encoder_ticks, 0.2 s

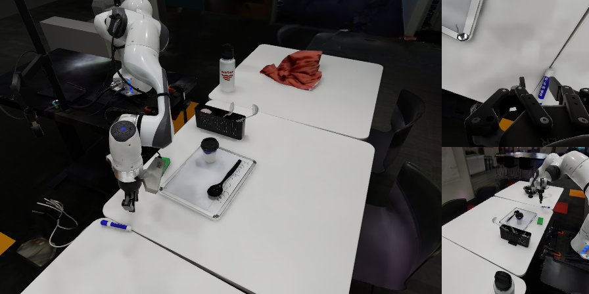R joints -32 65 -32 -72 27 126 92, 407 -606 95, -11 -3 -99, 36 -93 -2, 42. Camera 943 -1058 929, -30 68 -67, 92 40 0
1680,2792,1685,1230,2358,3487,3092,42

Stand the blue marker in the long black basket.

1638,2826,1681,1325,2368,3434,3147,42
